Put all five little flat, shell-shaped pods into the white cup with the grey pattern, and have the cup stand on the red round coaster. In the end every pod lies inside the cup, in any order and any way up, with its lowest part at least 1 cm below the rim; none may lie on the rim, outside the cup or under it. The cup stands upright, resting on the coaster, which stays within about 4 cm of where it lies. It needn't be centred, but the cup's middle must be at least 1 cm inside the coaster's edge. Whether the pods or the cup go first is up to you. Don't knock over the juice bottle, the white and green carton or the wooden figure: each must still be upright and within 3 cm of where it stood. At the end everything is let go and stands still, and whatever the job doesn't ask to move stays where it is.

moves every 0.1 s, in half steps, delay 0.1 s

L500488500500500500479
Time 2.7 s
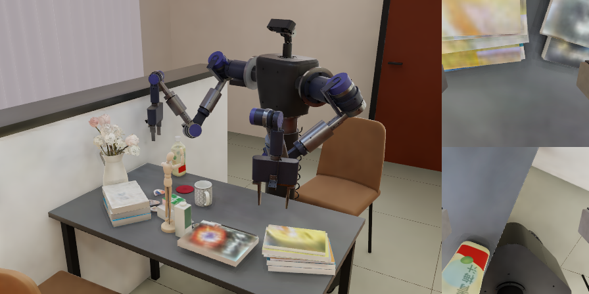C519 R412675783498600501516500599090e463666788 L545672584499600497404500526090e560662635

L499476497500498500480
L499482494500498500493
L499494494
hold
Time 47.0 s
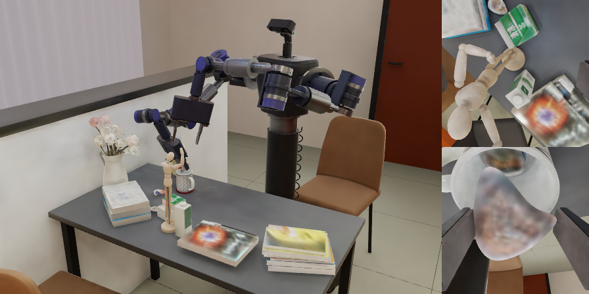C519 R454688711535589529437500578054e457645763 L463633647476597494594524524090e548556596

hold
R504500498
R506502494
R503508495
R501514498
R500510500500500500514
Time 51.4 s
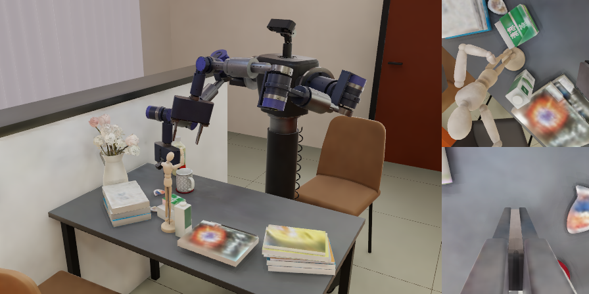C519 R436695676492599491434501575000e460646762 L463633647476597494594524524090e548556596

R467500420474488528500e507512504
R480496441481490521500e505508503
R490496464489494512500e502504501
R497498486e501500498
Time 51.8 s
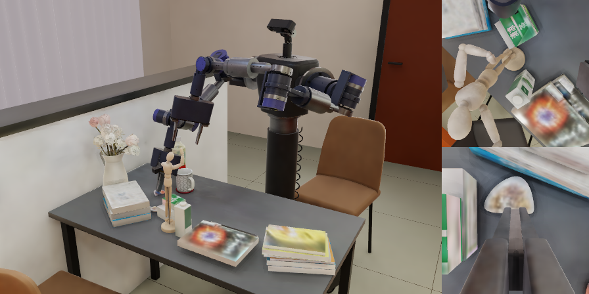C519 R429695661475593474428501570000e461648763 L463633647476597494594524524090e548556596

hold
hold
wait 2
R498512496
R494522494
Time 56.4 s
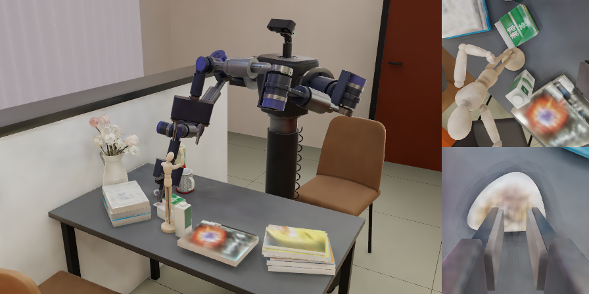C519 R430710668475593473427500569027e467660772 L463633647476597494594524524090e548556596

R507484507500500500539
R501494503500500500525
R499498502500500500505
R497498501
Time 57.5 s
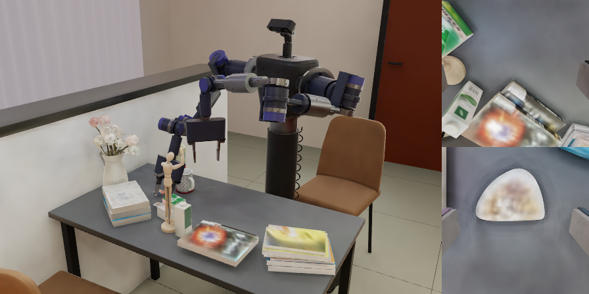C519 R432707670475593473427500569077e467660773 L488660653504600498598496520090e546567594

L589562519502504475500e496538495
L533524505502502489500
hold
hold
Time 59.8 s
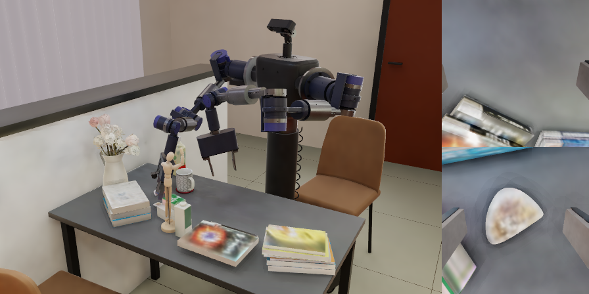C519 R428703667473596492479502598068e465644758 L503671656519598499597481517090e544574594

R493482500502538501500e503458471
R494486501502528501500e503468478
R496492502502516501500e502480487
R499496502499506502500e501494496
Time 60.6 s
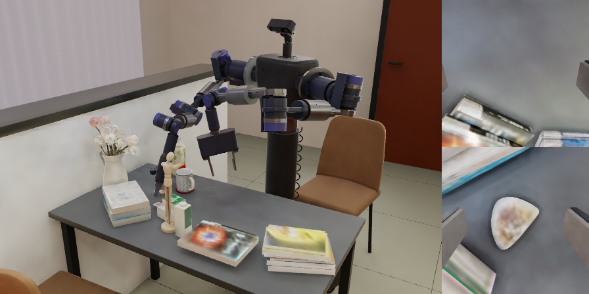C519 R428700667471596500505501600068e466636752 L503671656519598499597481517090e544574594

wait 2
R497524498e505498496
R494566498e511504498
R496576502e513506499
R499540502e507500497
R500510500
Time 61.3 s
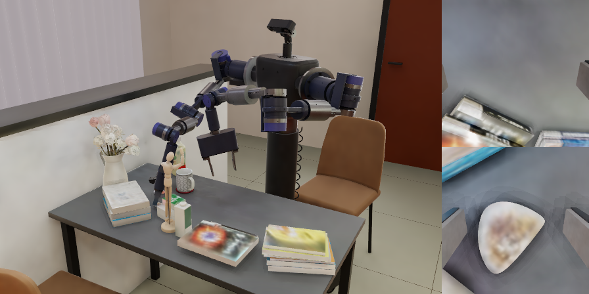C519 R426711668471596501506500600068e467638752 L503671656519598499597481517090e544574594

hold
hold
hold
R502504497
R503508495
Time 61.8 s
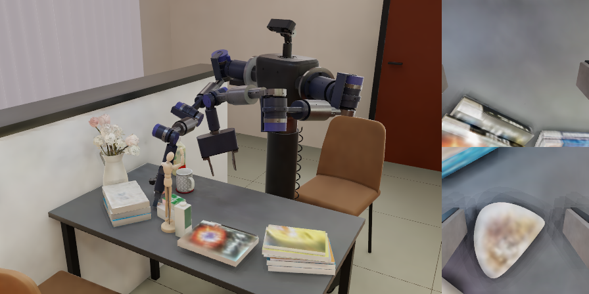C519 R426712668471596501506500600068e468638752 L503671656519598499597481517090e544574594

R502514497
R501516498
R498516499
R497514501
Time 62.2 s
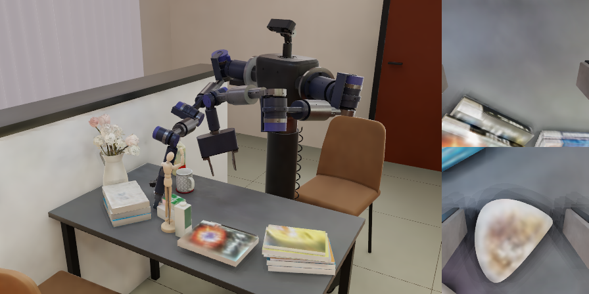C519 R426715667471596501506501600068e468637751 L503671656519598499597481517090e544574594

R499508502501500498495
R500502500501500498495e506494494
R500500500500500500491
R503500499500500500491
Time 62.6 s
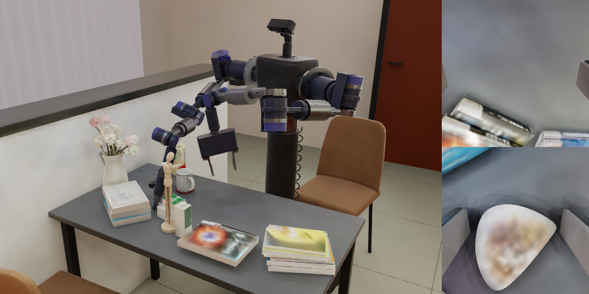C519 R426715667471596501506501600061e469636751 L503671656519598499597481517090e544574594

R502502501500500500491
R500500500500500500491
R500500500500500500491
R500500500500500500495
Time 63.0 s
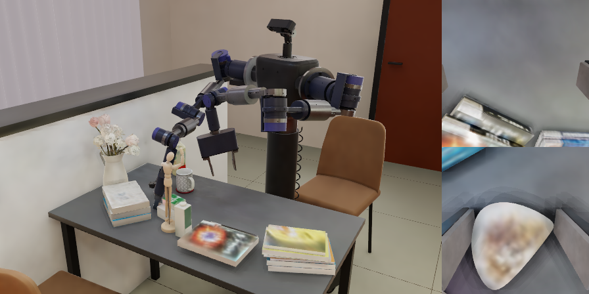C519 R426716667471596501506500600055e469636751 L503671656519598499597481517090e544574594

R500502500500500500495
R503488499500500500495
R503476499500500500506
R503472499
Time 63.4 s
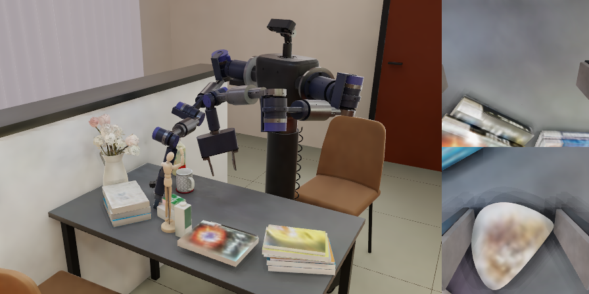C519 R426714667472596501506500600055e469637751 L503671656519598499597481517090e544574594

R504472501
R503480499
R500492500
hold
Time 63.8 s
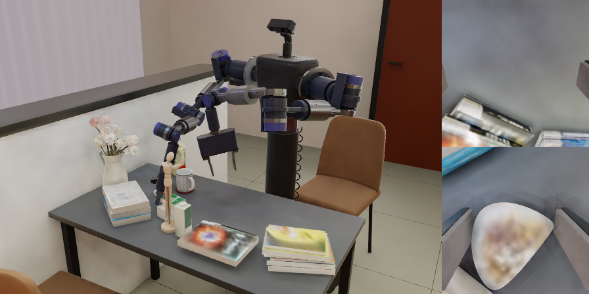C519 R428710667472596501505501600055e469637751 L503671656519598499597481517090e544574594

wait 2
R503498502501500498500e498498499
R511494512503500492500e491500503
R520486523503500481500e479502510
R529476532503498473500e467502517
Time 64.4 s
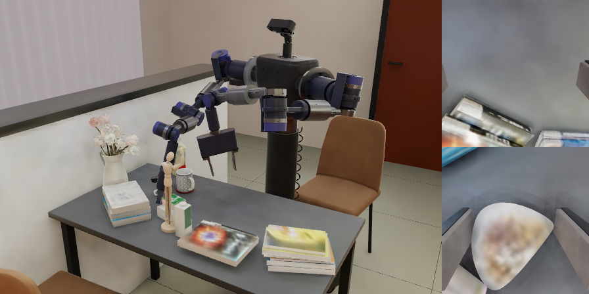C519 R430709669476597503505499600055e467637751 L503671656519598499597481517090e544574594

R538464540505494467500e459502521
R546454550506488463500e454500525
R550440555505484460500e449500529
R550430565505480457500e448498530
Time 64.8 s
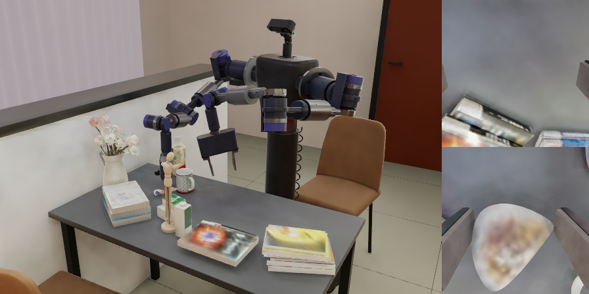C519 R439700678501600506497494600055e459637756 L503671656519598499597481517090e544574594

R549420571503476459500e449498533
R544416578502474461500e453500534
R536418579502472465500e457498531
R527426578500472471500e461498529
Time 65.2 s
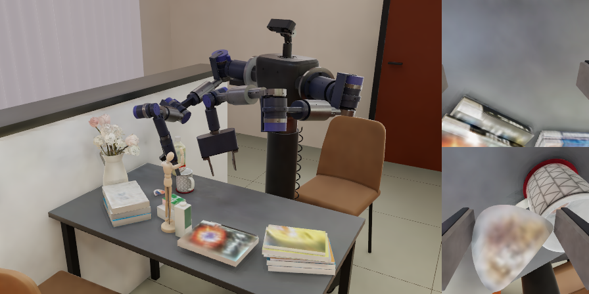C519 R450683693529595512477495597055e449637762 L503671656519598499597481517090e544574594

R519438568501474477500e468498527
R512452554501480484500e476496518
R505472532501488491500e487500513
R501490513e494500506
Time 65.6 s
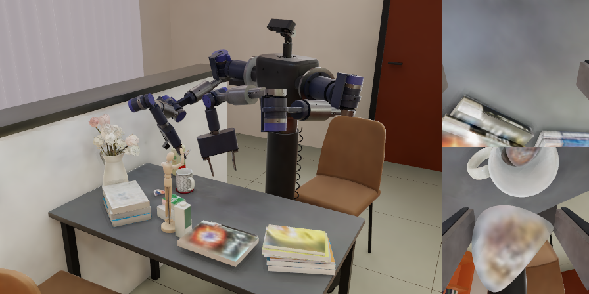C519 R454671706541589518460500592055e443636767 L503671656519598499597481517090e544574594

hold
hold
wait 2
R496534499e505518511
R489600505e515546524
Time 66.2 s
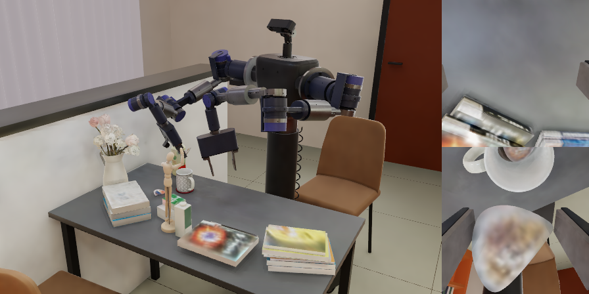C519 R454671707542589519458500591055e443637768 L503671656519598499597481517090e544574594

R491616511e519552529
R497560508e510528517
R501514503
hold
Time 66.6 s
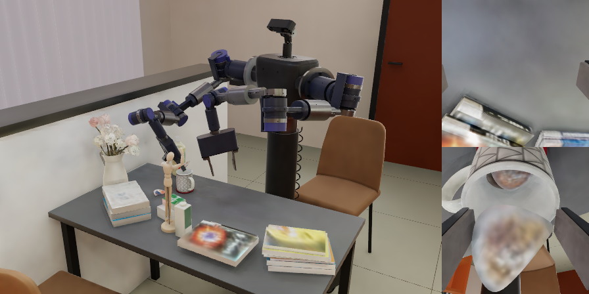C519 R453688708542589519459499591055e445643771 L503671656519598499597481517090e544574594

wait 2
R499504497
R498508496
R499512497
R500514500
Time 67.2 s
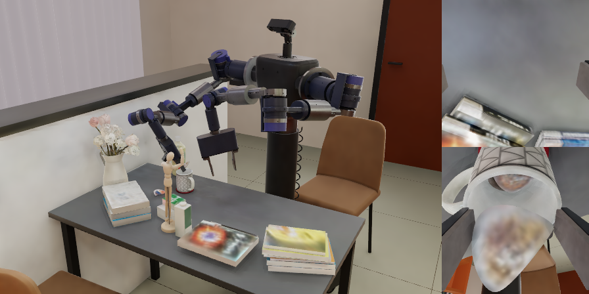C519 R452688708542589519459500591055e445643771 L503671656519598499597481517090e544574594

R500510500
R500504500500500500514
R500500500500500500508e509506497
Re509506497
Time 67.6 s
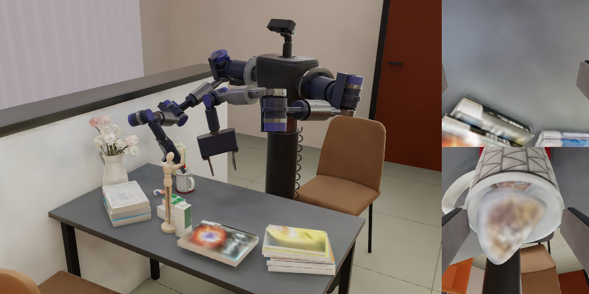C519 R452689708541589518459500591064e445643771 L503671656519598499597481517090e544574594

hold
hold
hold
hold
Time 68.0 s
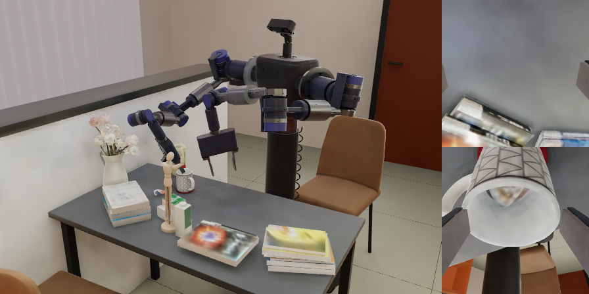C519 R451690708541589518459500591063e446644771 L503671656519598499597481517090e544574594

R500488500500500500507
R500476500500500500507
R500472500
R499472497
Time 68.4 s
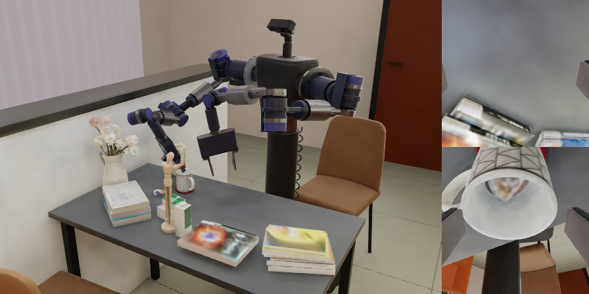C519 R452687708542589519459500591070e446643771 L503671656519598499597481517090e544574594

R498476499
R500486500
Re509504497
Re509506497
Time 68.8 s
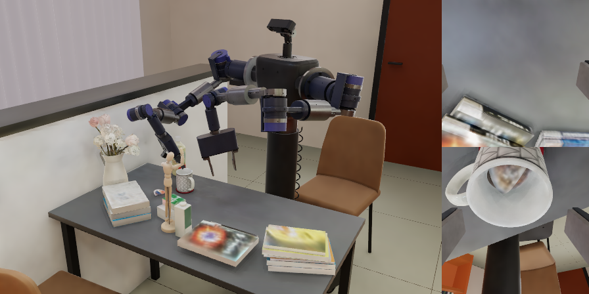C519 R451683708541589519459500591070e445642770 L503671656519598499597481517090e544574594

hold
hold
hold
R491508496500504507500e497502505
R467522485498514525500e487502513
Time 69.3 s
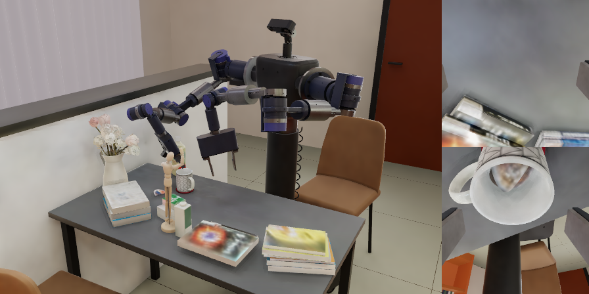C519 R451683708541589518460500592070e446642770 L503671656519598499597481517090e544574594

R436538474495522543500e474502524
R415550469494526556500e463498533
R409552467489528560500e457498539
R415548469484524557500e457496543
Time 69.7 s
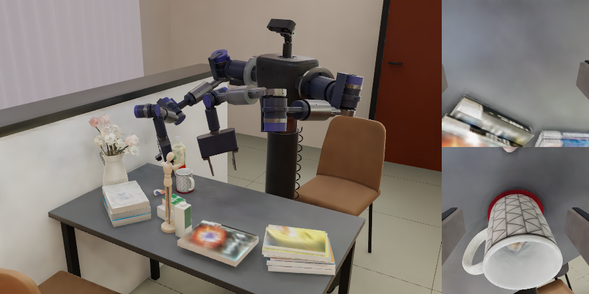C519 R438692702512599510478493597070e441642774 L503671656519598499597481517090e544574594

R431544478482518548500e460494541
R451536484485510536500e468494534
R471522493492506519500e481494518
R489506498497502508500e493498507
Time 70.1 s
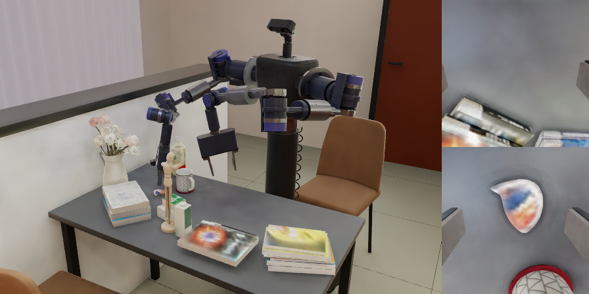C519 R426701697481598499491499600070e434641781 L503671656519598499597481517090e544574594

hold
hold
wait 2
R494522501e504510505
R482562502e513526513
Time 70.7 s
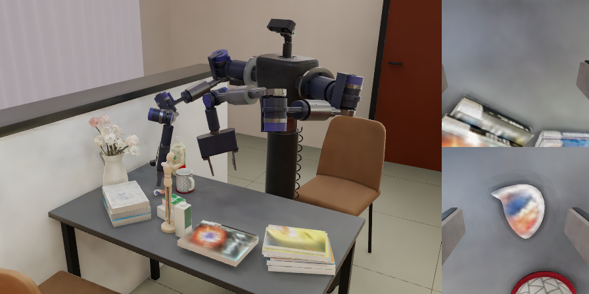C519 R425701696480598498491500600070e433641782 L503671656519598499597481517090e544574594

R481572507e514530514
R491538506e508516510
R499508502
hold
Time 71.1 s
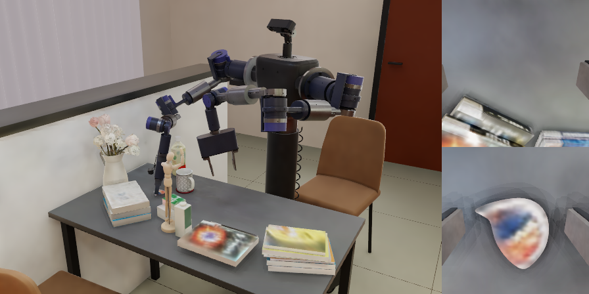C519 R422712698480598499492500600070e435645785 L503671656519598499597481517090e544574594

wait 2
R500506500
R503514499
R503518499
R500518500e523524498
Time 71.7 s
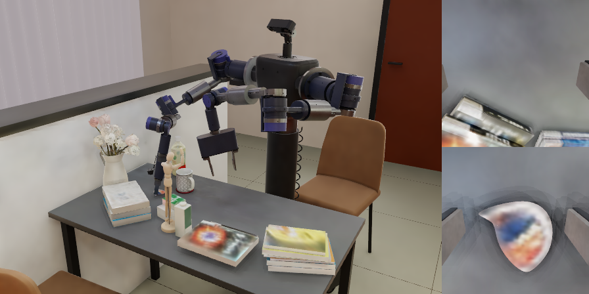C519 R421713697479598498492500600070e435646785 L503671656519598499597481517090e544574594

R498516499e527526499
R503516499
R502508501501500498495
R500502500500500500495
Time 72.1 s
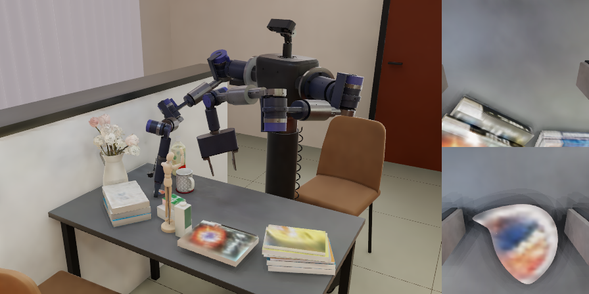C519 R421716697479598498492500600069e439649785 L503671656519598499597481517090e544574594

R500500500500500500491
R500500500500500500491
R500500500500500500491
R500500500500500500491
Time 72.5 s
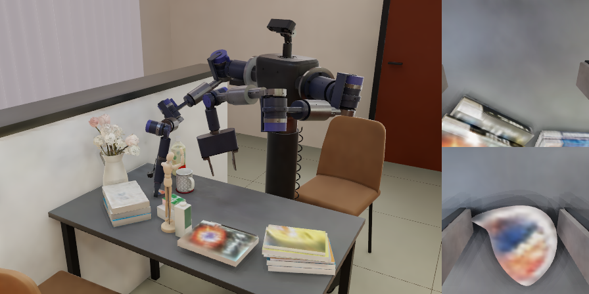C519 R421716697479598498492500600058e439649785 L503671656519598499597481517090e544574594

R500500500500500500491
R500500500500500500495
R500500500500500500495
R503488499500500500495
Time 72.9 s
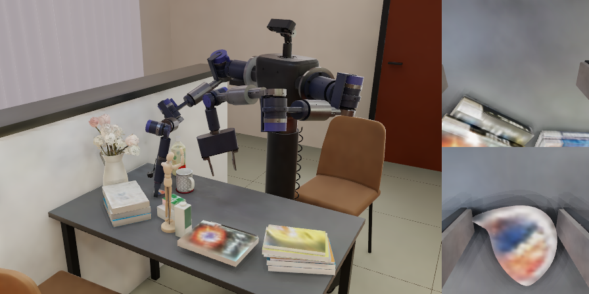C519 R421716697479598498492500600058e439649785 L503671656519598499597481517090e544574594

R503476499500500500506
R502472501
R502470501e513508495
R503478499e519514493
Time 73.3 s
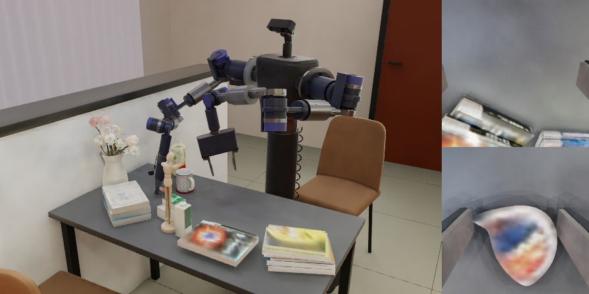C519 R422711697479598498492500600058e439649784 L503671656519598499597481517090e544574594

R503494499
hold
hold
hold
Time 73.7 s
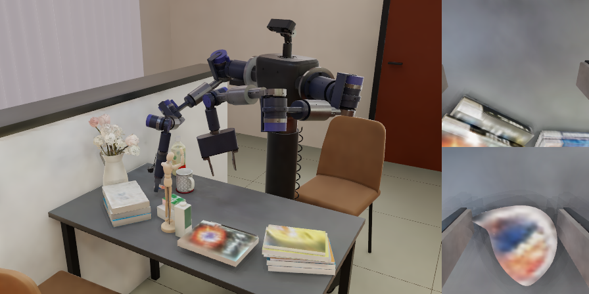C519 R422709697479598498492500600058e440650783 L503671656519598499597481517090e544574594

R503494499501500503500e502500497
R511474498503498514500e509500489
R521446495504496529500e518500476
R528420490501496542500e527500467
R538396487495498547500e533500462
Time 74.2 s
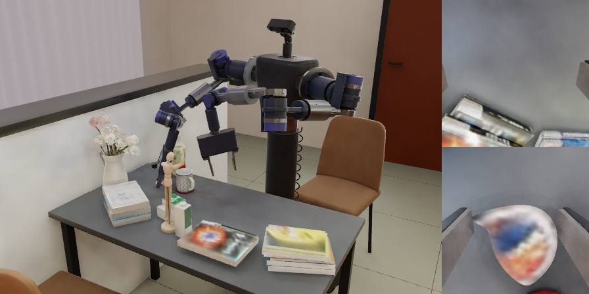C519 R424702697465594500491497600058e443650780 L503671656519598499597481517090e544574594

R546384490490502547500e537498460
R552380494484504545500e537496460
R553390500482506538500e532496466
R545412504483506529500e528496473
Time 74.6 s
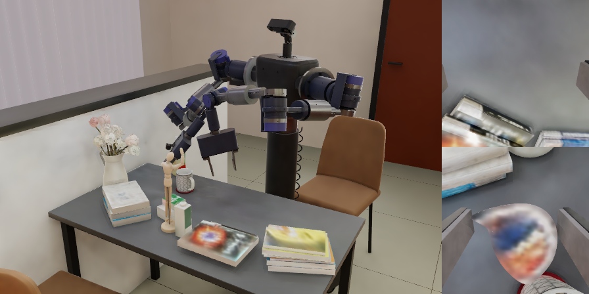C519 R434678696436576494494502600058e450650773 L503671656519598499597481517090e544574594

R528446505489504517500e517498485
R512480501494502506500e506500494
hold
hold
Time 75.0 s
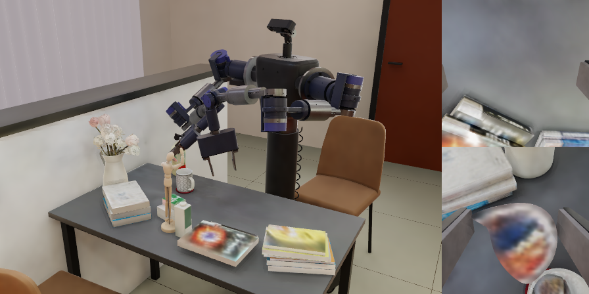C519 R439668696428569491496509600058e453650770 L503671656519598499597481517090e544574594

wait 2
R513516513497498501500e502518516
R545552545488494499500e508554556
R570576571483490496500e517580586
R560562565486492496500e516564576
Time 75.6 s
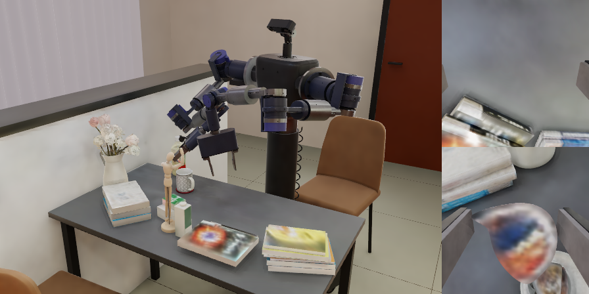C519 R446674701429568484492516598058e454655775 L503671656519598499597481517090e544574594

R528528531495498497500e508528534
R506506506
hold
hold
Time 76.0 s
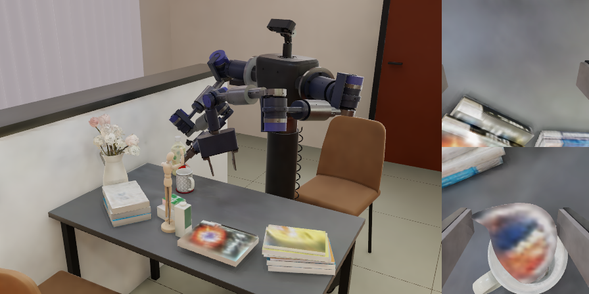C519 R451680708430569480491519598058e456663784 L503671656519598499597481517090e544574594

hold
R499508502e502506508
R497524505e507516519
R497528505e509518523
R499516504e504510512
R502504501
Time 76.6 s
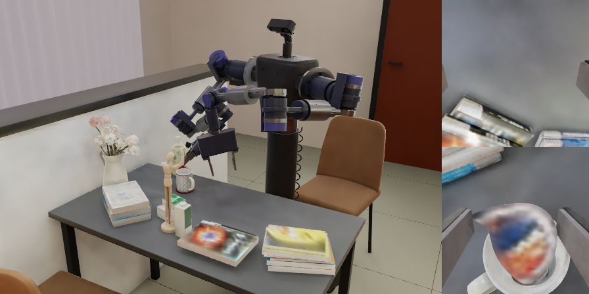C519 R451683708430569479490520598058e457664786 L503671656519598499597481517090e544574594

hold
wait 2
R499506502
R499512502
R499514502
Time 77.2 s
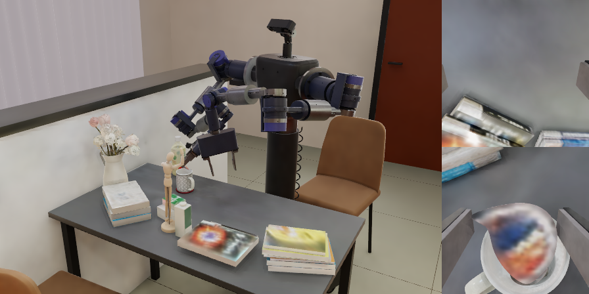C519 R451684708430569479490520598058e458665786 L503671656519598499597481517090e544574594

R500512500
R500506500500500500514
R500502500499500502508
hold
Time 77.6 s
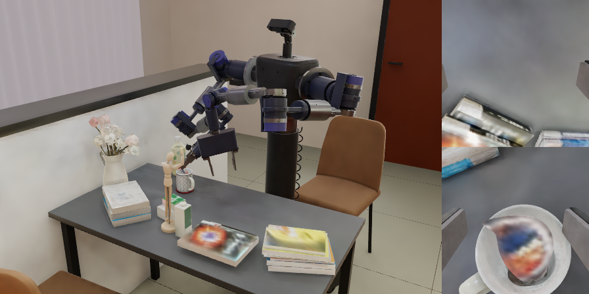C519 R451686708430569479490520598067e458666787 L503671656519598499597481517090e544574594

hold
hold
hold
hold
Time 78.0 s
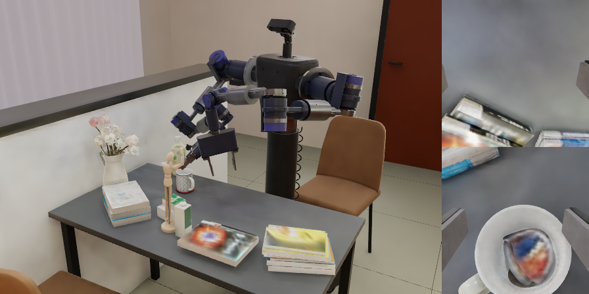C519 R451686708430568479490520598066e458666787 L503671656519598499597481517090e544574594

R500488500500500500524
R500474500500500500524
R500470500500500500508
R500474500
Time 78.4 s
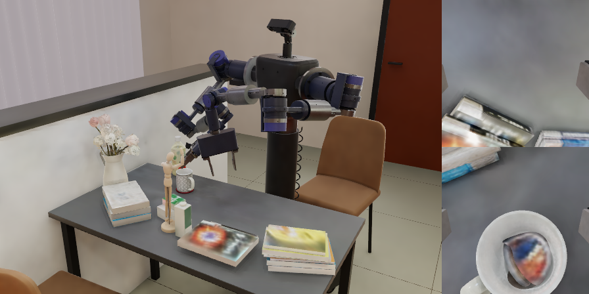C519 R450683709429568480491520598090e457665787 L503671656519598499597481517090e544574594

R500486500
R500496500
hold
hold
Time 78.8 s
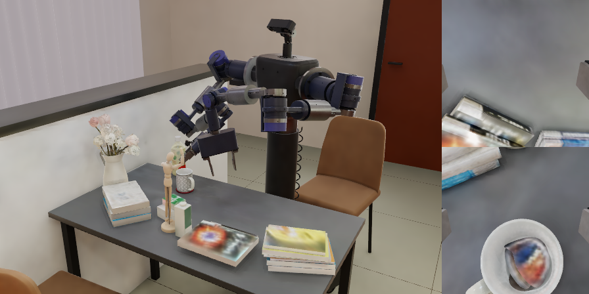C519 R450681709429568480491520598090e457664786 L503671656519598499597481517090e544574594

R486494503503502499500e497498501
R450476517507510497500e493496500
R408458540511520495500e488494504
R379450561513528492500e481490507
R369450581514532486500e478488507
